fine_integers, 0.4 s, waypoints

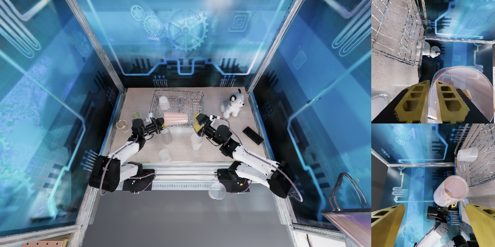R 245 -50 280, 67 74 0, 0 -1 -100, 92. L 288 119 202, 54 -83 -12, 12 -6 99, 8. Camera -170 -1 953, 51 0 -86, 0 -100 0
24512,-5025,27952,-14973,5669,-5767,9175,28824,11873,20225,16130,5385,3797,814

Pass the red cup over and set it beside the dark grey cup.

24508,-4819,27854,-14918,5721,-5738,9300,28482,11528,23742,15250,4355,4232,0
